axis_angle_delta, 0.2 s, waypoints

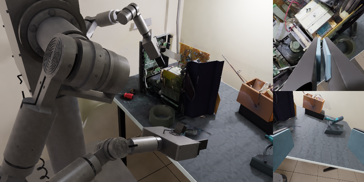R 310 -406 212, 93 0 -38, 10 -96 26, 82. L 512 27 242, 37 -28 -88, -59 -81 1, 3. Camera -144 -791 768, 45 71 -55, 84 -53 0

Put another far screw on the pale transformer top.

left position: 1.3 -0.2 0.0; rotation: -0.60 -0.80 -0.01 0.9; gripper: 0.1
